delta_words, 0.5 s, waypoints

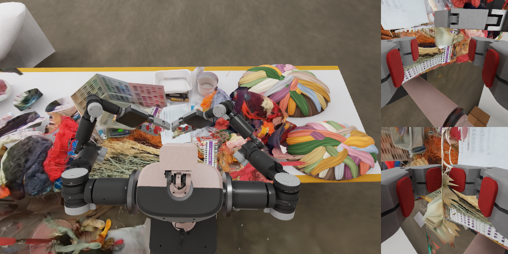R -88 1267 633, -70 71 2, 71 70 -1, 7. L -149 1169 584, 70 71 -1, 71 -70 -2, 91. Camera 1473, 1 89 46, 100 -1 0

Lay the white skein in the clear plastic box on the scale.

L right 88 down 76 away 4 tipright 1 open 1
